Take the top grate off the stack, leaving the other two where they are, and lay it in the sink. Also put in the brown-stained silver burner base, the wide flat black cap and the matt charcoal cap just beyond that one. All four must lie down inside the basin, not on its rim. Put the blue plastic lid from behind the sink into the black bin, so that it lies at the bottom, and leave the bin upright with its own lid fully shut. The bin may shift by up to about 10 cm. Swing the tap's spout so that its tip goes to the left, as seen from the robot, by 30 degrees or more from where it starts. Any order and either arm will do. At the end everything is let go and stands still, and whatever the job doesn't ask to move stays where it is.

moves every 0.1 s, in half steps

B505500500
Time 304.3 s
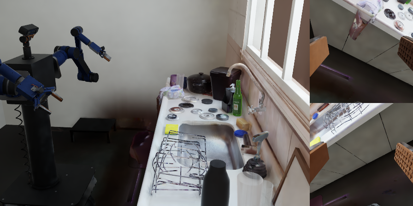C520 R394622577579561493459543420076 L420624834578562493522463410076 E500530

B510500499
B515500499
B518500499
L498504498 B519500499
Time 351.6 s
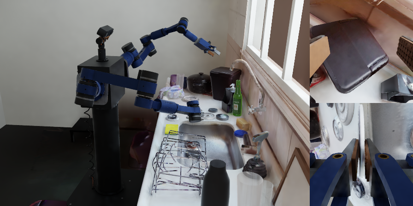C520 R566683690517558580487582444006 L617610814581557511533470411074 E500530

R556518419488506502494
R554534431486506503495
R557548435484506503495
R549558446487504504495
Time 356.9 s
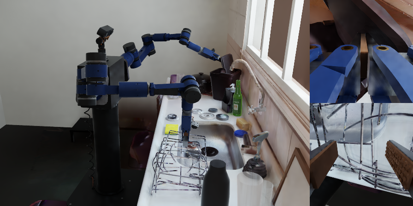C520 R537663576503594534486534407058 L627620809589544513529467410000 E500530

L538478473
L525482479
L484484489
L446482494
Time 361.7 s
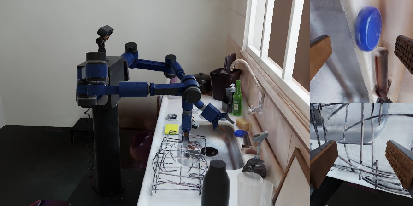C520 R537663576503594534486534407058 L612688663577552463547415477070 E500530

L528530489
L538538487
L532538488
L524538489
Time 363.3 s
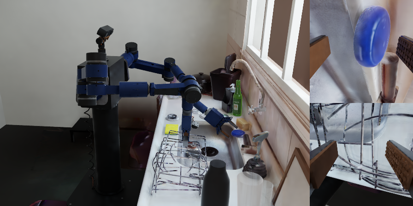C520 R537663576503594534486534407058 L617694661576553463547415476073 E500530

hold
hold
L500498500498502500460
L500498500498502500460
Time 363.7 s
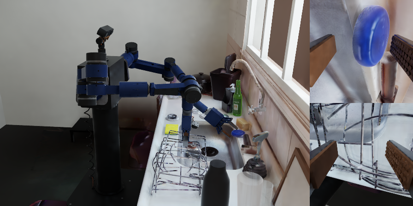C520 R537663576503594534486534407058 L617694661576553462547415476053 E500530

L503498504500500500460
L500496500500500500460
L498496498500500500471
L498498500500500500472
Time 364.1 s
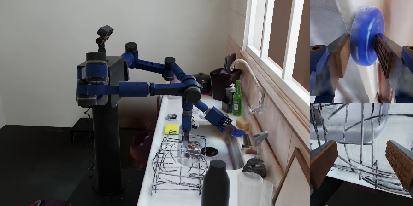C520 R537663576503594534486534407058 L618692661576552462547415477028 E500530

L498490500500500500473
L496480501
L494464501
L494452503498502500475
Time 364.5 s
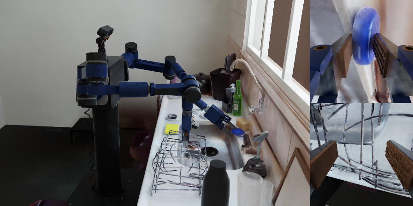C520 R537663576503594534486534407058 L616688661576553463547415476022 E500530

L488442514498500502476
L482438524496496503480
L471428544495492507483
L462426562494488509483
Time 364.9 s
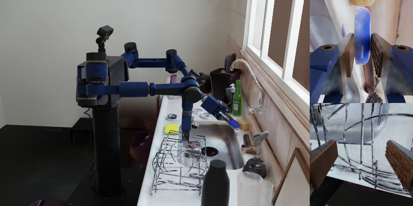C520 R537663576503594534486534407058 L611675669575556465552417480017 E500530

L457418577492484512483
L450420584490484514490
L462418594490480512490
L470422603490478512490
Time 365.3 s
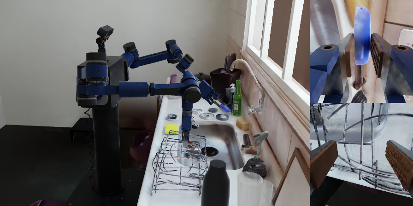C520 R537663576503594534486534407058 L602658688574561472562422494017 E500530

L482426611490474514490
L498430620490472512490
L500432622490470512490
L501434626492470512490
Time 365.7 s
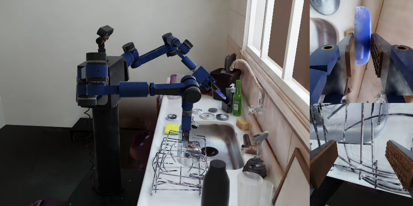C520 R537663576503594534486534407058 L600644713572568485569429512017 E500530

L500436624492470512490
L501436626490470512490
L500436624490470512490
L502436624490470512490
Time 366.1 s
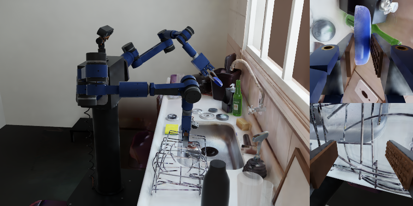C520 R537663576503594534486534407058 L600631740567574497571437532017 E500530

L503436626490470512490
L503436626490468512490
L510448620492472510490
L517458617492474510490
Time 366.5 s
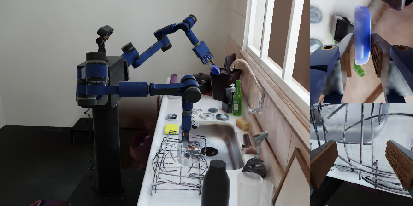C520 R537663576503594534486534407058 L601619767560580507567446551017 E500530

L528474617492476510490
L537486613493478507490
L541496614493478507490
L545502614494480509490
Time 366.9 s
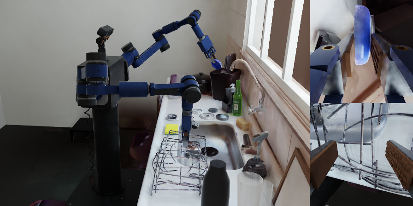C520 R537663576503594534486534407058 L609615791553584512561453564017 E500530

L547502611494480509490
L547502611495480507490
L541504600495482505490
L536504587495484505490
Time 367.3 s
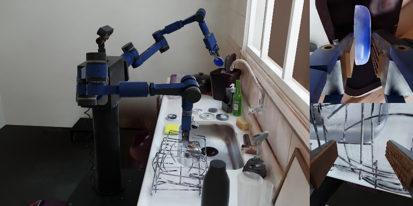C520 R537663576503594534486534407058 L618616814546587515553459574017 E500530

L525502556499490504490
L515502536498494502490
L507502517
L503502508
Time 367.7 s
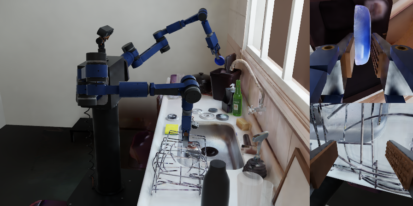C520 R537663576503594534486534407058 L621616821544588516551461576017 E500530

hold
hold
R500502500500500500467 L506512499
R500500502500500500467 L510522500502498502490
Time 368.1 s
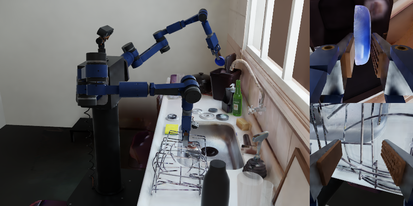C520 R537663576503594534486534407039 L622617821544588517551461576017 E500530

R500500500500500500477 L514548501505498505490
L520570500505498507490
R501510504 L520582507505496507490
R503518508 L516586509505494507490
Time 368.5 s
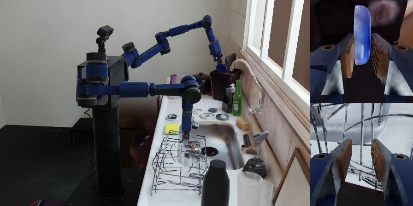C520 R538664576503594534486534407024 L626632822539590521551460576017 E500530

R504534511 L516592509506496509490
R505548517 L518592509506496509490
R501550518 L520588507505496507490
R501548516500498500500 L525588502505496507490
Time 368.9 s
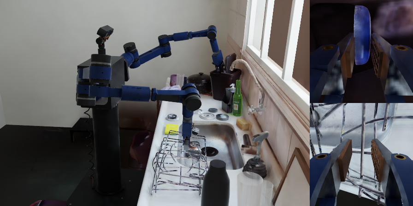C520 R539672579504594534486534407024 L629648823534591525551460576017 E500530

R500532510 L523586502505496507490
R497520507 L521584502503498508490
R499510504 L515576505503498506490
L514570508
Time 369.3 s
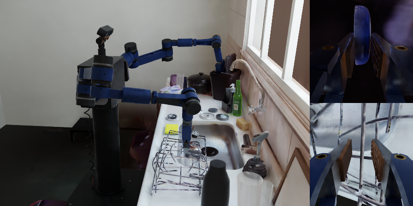C520 R539677581503594534487534407024 L634667824528591529551460576017 E500530

L510554508
L504544509
L503530508
L501518504
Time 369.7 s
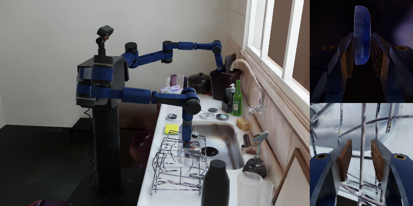C520 R539677581503594534487534407024 L635675826528591529551460576017 E500530

L502510502
L500504502
hold
hold
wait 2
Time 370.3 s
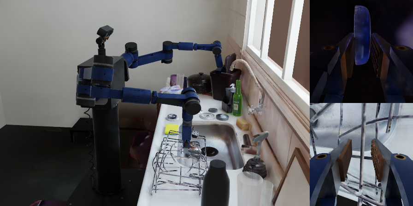C520 R539677581503594534487534407024 L635676826528592529551460576017 E500530

R500500500500500500475 L502500502500500500524
R500500500500500500475 L502500500500500502524
R500500500500500500486 L500500500500500500521
L500500498500500500505
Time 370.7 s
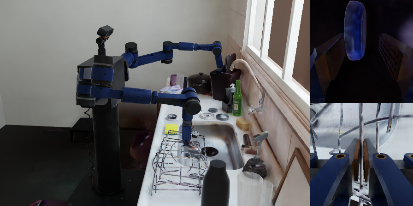C520 R539677581503594534486535407004 L636677825528592529552460576039 E500530

hold
hold
hold
L500498500
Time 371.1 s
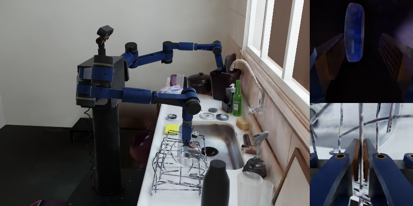C520 R539677581503594534486535407004 L635676826528592529551460576039 E500530

L500494500
L497482496
L495472493
L495458493
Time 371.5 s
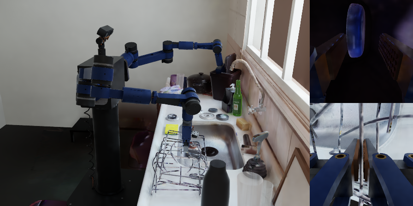C520 R539677581503594534486535407004 L634672824527592529552461576039 E500530

L493446493500500498500
L488434492497502496500
L487428494497502494500
L489442498
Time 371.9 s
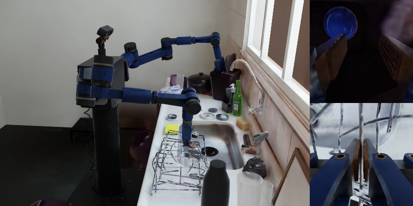C520 R539677582503594534486535407004 L632659823530591528552460576039 E500530

L493462497497500496500
L498480498
L500494502
hold
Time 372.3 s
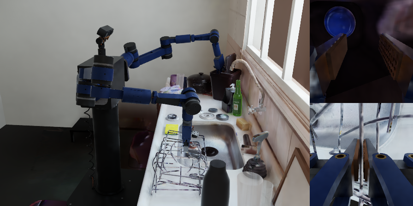C520 R539677582503594534486535407004 L631655823531591527552460576039 E500530

hold
R500494498 L496490499500500500461
R500486500 L492480499500502498461
R505466503 L486454501497502494473
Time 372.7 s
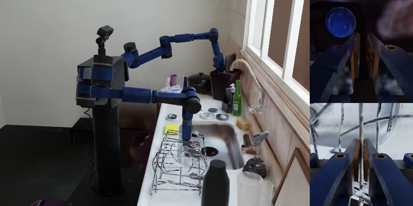C520 R538675582503594534488534407004 L630652822532591526552460576004 E500530

R507448507 L482434501495502493493
R518436521 L479418498495504493500
R527432534 L479408496494504491500
R539446560 L486396488491502483500
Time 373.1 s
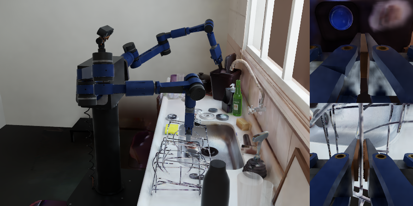C520 R542662587503594534487534407004 L626634821539590521551460576000 E500530

R545466581500500498496 L491394485488500480500
R552482602499498496496 L498390478482494469500
R556494614 L505388471476490458500
R553498618499500496496 L517398468478488457500
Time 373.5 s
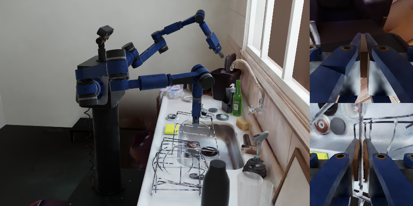C520 R554659608505594534488534407004 L627611815559580512536460584000 E500530

R548500617 L526412465479486461500
R543500622502498498496 L543442456485492472500
R539500625504500497496 L556468453491496483500
R535500626504500497496 L562502452497498492500
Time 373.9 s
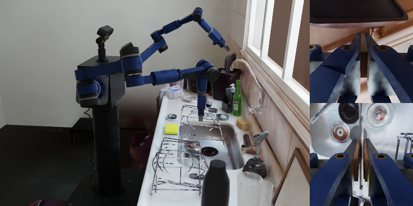C520 R563659633507593535489535407004 L636599807573568508524464590000 E500530

R531500626504500497496 L561530456
R527502627504498499496 L537546471
R527504627504498499496 L516552485
R531504626504500497496 L485542505
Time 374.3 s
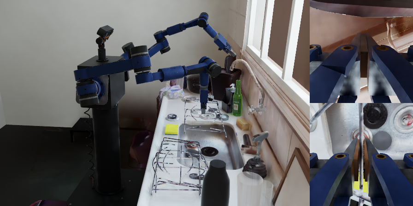C520 R570659656509592537489538408004 L644607800573568508524464590000 E500530

R529504625504500497496 L460530524
R522520606509500496496 L442520539
R517538592515500493496 L434516549
R511564559519502490496 L438520552
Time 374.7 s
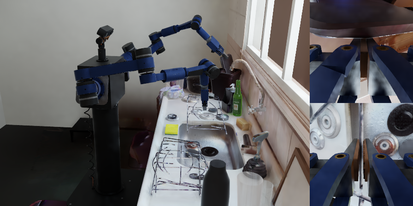C520 R575663679513589544491545411004 L633613807573568508525463590000 E500530

R505582536521502490496 L443528553
R498586513517502495496 L448542548
R497590496512502498496 L453552545
R496580480508502499496 L462560535
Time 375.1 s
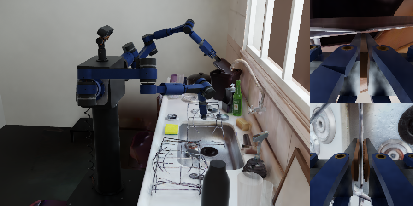C520 R576682684519581555494557418004 L620622818573568508524463590000 E500530

R493568465504502501496 L473562527
R494550442 L485556517
R493538428 L492548512
R494536422 L497534505
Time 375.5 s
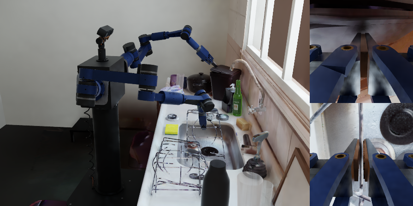C520 R575692672519581556494558419004 L617632821573568508524464590000 E500530

R493538426498502502496 L498520502
R494548436492502503496 L500508502
R496556446486502503496
R496564458482500501496
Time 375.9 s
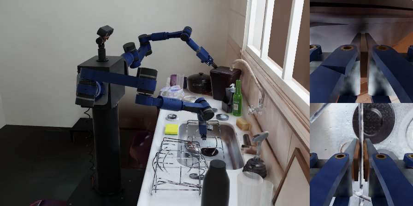C520 R574701660518584551493553416004 L617634821573568508524464590000 E500530

R496568466480500502496
R496564476480502504496
R497562482480502504496
R499552492486500503496
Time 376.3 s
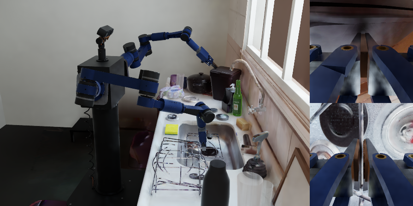C520 R573715653517591538492539408004 L617634821573568508524464590000 E500530

R499542496492500501496
R498526498
R498514500
R500506500
